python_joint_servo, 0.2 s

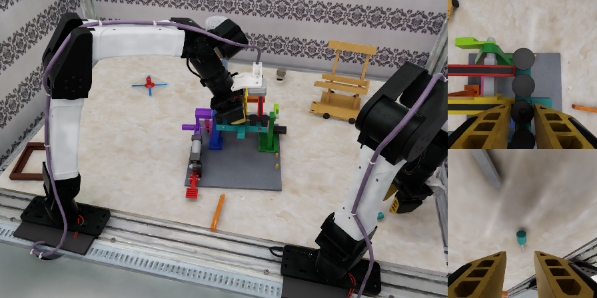R joints -40 93 56 -66 -6 21, 171 -423 52, -12 23 -97, -88 -47 0, 29. L joints -43 108 94 -51 17 33, 281 -55 156, 7 -48 -87, -99 -14 0, 23. Camera -433 -181 755, 69 17 -70, 23 -97 -1
right.servo_j([-0.698, 1.625, 0.979, -1.158, -0.107, 0.358])
right.gripper.move(0.029)
left.servo_j([-0.757, 1.892, 1.639, -0.882, 0.303, 0.568])
left.gripper.move(0.023)

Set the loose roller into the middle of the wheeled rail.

right.servo_j([-0.685, 1.597, 0.923, -1.098, -0.106, 0.361])
left.servo_j([-0.755, 1.894, 1.642, -0.887, 0.301, 0.570])
left.gripper.move(0.048)
